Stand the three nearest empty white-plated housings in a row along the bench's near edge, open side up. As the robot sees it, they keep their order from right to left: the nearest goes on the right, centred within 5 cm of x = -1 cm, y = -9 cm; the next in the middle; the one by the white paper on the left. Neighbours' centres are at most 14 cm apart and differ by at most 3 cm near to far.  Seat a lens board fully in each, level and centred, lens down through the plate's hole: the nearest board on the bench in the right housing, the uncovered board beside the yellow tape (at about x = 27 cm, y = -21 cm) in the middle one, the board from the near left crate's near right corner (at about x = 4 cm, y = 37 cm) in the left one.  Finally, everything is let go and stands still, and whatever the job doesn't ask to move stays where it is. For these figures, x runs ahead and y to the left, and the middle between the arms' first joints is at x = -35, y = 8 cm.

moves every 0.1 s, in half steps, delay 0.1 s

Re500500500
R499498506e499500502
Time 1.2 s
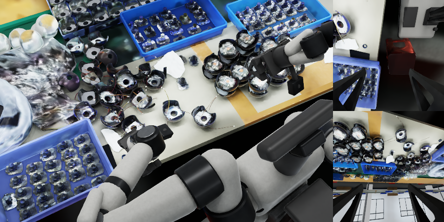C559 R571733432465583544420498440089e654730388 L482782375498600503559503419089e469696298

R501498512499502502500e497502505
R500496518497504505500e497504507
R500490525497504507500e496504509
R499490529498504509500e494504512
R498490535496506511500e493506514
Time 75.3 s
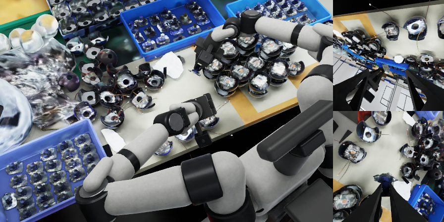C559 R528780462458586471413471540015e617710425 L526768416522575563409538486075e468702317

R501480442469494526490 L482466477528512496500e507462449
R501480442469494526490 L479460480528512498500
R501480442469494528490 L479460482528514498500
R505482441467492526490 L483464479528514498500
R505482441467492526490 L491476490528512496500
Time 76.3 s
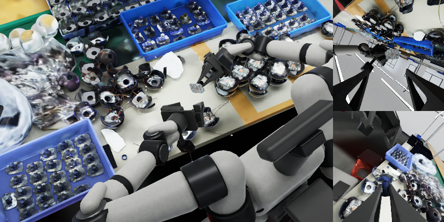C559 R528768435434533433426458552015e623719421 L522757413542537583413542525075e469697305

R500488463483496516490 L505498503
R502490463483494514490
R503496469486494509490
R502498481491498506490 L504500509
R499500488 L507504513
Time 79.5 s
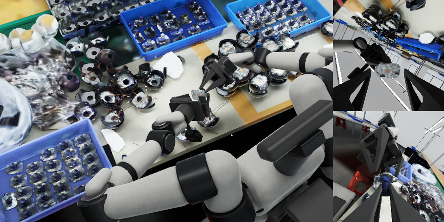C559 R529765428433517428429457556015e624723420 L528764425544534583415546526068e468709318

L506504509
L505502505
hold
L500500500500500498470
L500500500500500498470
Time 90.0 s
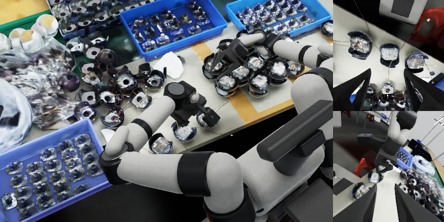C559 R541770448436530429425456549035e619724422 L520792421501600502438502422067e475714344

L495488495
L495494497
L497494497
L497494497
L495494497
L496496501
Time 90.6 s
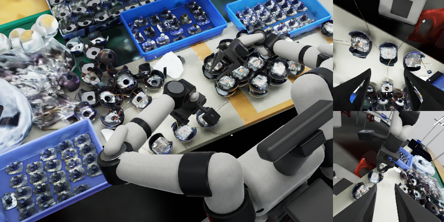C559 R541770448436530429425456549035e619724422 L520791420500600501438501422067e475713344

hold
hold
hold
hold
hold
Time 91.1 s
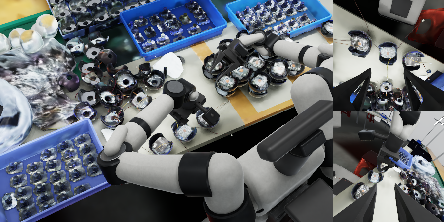C559 R541770448436530429425456549035e619724422 L519790420500600501438501421067e475713344

hold
hold
hold
hold
hold
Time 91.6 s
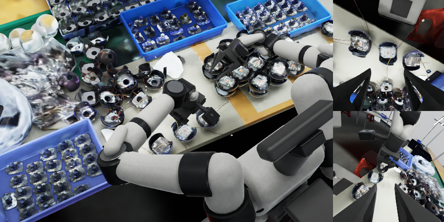C559 R541770448436530429425456549035e619724422 L519790420500600501438501421067e475713344

hold
hold
hold
hold
hold
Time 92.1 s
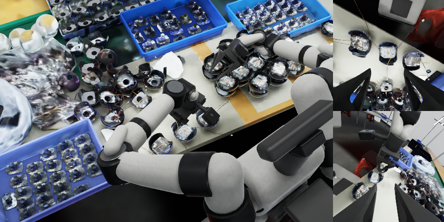C559 R541770448436530429425456549035e619724422 L519790420500600501438501421067e475713344

done
